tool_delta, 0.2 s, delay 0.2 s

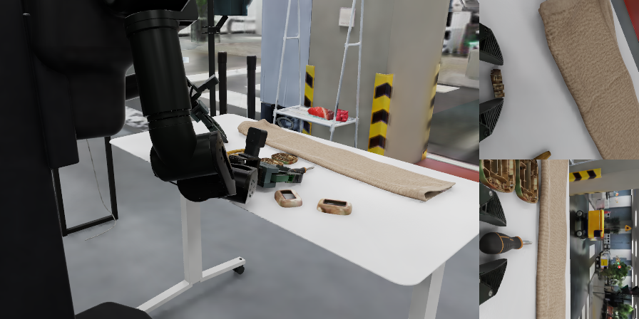R 166 493 1224, 74 23 63, 65 0 -76, 43. L -54 490 1545, 64 76 7, 10 0 -99, 43. Camera 500, 0 35 94, 100 0 0

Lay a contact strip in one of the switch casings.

R499501500500500500457 L498501501499500500479
